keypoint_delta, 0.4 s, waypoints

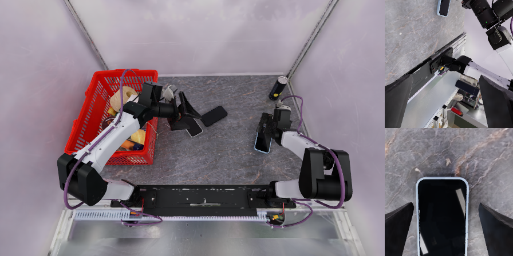R 369 806 438, 22 73 65, 94 2 -35, 84. L -19 602 375, 83 51 23, 52 -85 2, 84. Camera 851, -2 87 49, 100 3 0

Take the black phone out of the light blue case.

R496500500499500501500500502 L527528509507470472533481451
